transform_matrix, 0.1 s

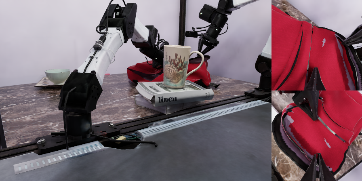R 279 -286 148, 30 35 -89, 87 -49 11, 8. L 337 -173 95, 0 -86 -50, -81 -29 50, 0. Camera -552 563 269, 83 -49 -25, -51 -86 -1
right matrix: 0.396 0.867 0.303 0.279 0.802 -0.487 0.346 -0.286 0.447 0.106 -0.888 0.148; gripper: 0.008
left matrix: 0.584 -0.812 -0.002 0.337 -0.410 -0.293 -0.864 -0.173 0.701 0.505 -0.504 0.095; gripper: 0.000

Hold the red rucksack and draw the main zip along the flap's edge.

right matrix: 0.372 0.896 0.241 0.264 0.764 -0.443 0.469 -0.253 0.528 0.010 -0.849 0.153; gripper: 0.000
left matrix: 0.574 -0.819 0.007 0.328 -0.423 -0.304 -0.853 -0.179 0.701 0.487 -0.521 0.086
